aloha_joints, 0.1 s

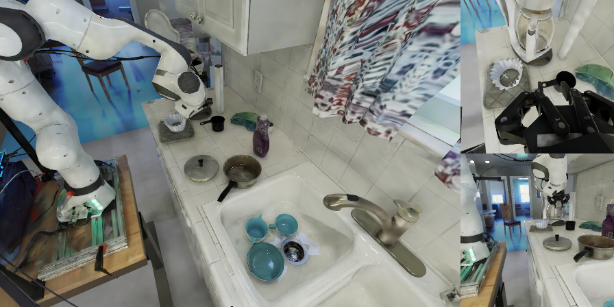R joints 5 -7 -4 -138 63 132 63, 523 134 192, 26 68 -69, 95 -30 6, 37. Camera 276 -752 739, 31 66 -68, 91 -42 0
[0.082, -0.115, -0.072, -2.415, 1.101, 2.301, 1.098, 0.45]

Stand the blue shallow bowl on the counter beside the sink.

[0.041, -0.064, -0.113, -2.341, 1.006, 2.224, 1.097, 0.45]
